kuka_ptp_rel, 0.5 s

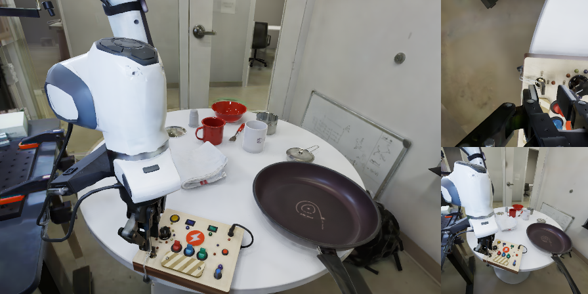R joints -25 34 -7 -141 25 174 -17, 359 -267 78, 0 0 -100, 63 78 0, 28. Camera 322 -597 474, 40 76 -51, 90 -42 7

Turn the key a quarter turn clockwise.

PTP_REL {A1 -1.36, A2 2.45, A3 1.40, A4 1.14, A5 0.04, A6 1.52, A7 -0.18}
GRIP(27.8)
